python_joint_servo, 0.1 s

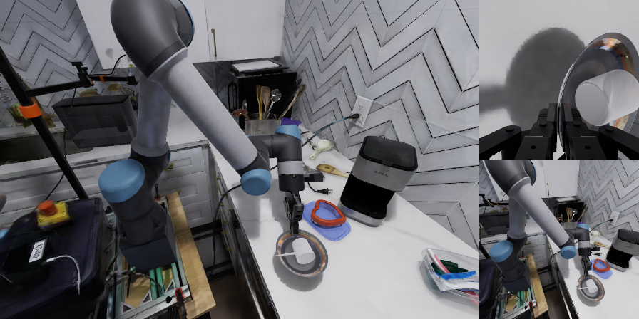R joints -203 -69 125 -151 -132 -9, 442 -217 78, -19 -64 -74, -20 -72 67, 4. Camera 184 -503 574, 25 78 -58, 95 -32 -2
arm.servo_j([-3.537, -1.202, 2.175, -2.641, -2.300, -0.159])
arm.gripper.move(0.004)

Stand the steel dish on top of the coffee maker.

arm.servo_j([-3.536, -1.206, 2.173, -2.638, -2.301, -0.158])
arm.gripper.move(0.000)
